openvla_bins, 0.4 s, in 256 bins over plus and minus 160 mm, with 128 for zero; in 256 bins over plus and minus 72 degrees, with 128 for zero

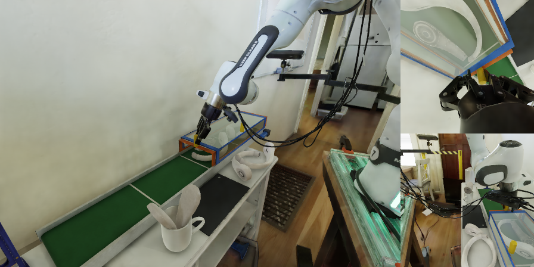R -14 25 851, -43 84 34, 11 42 -90, 44. Camera 514, 0 -91 -42

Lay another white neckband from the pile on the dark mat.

128 128 128 128 128 128 128
